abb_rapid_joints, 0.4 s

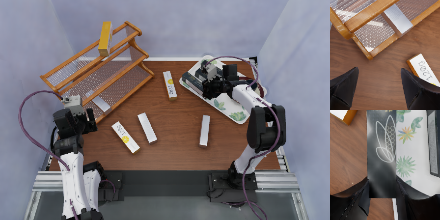R joints 6 99 69 -20 -26 -28, 422 -203 117, 53 49 -69, 68 -73 0, 36. L joints 19 35 35 -35 7 5, 222 364 174, 81 15 -57, 18 -98 0, 69. Camera -168 16 966, 49 -1 -87, 0 -100 1
T_ROB_R: MoveAbsJ [6.3,98.6,68.5,-19.5,-25.9,-27.7], vmax, fine, tool0;
T_ROB_R: g_MoveTo 35.6;
T_ROB_L: MoveAbsJ [18.7,35.0,34.9,-34.8,7.2,5.3], vmax, fine, tool0;
T_ROB_L: g_MoveTo 69.1;

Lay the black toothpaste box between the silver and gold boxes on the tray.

T_ROB_R: MoveAbsJ [-3.2,113.6,81.0,-23.1,-38.2,-42.0], vmax, fine, tool0;
T_ROB_R: g_MoveTo 0.0;
T_ROB_L: g_MoveTo 70.1;
